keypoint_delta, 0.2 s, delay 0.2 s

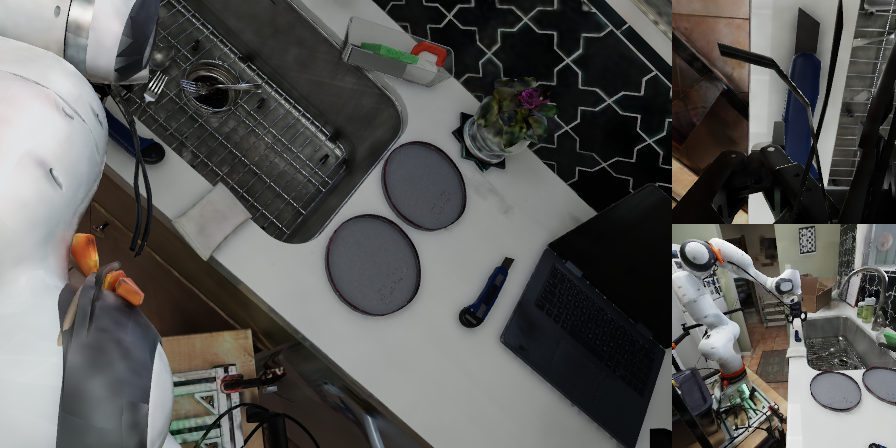R -25 788 458, 4 100 -1, 55 -1 84, 56. Camera 856, 36 87 34, 92 -38 0

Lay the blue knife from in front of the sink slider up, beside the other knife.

R483502507490500508492502495
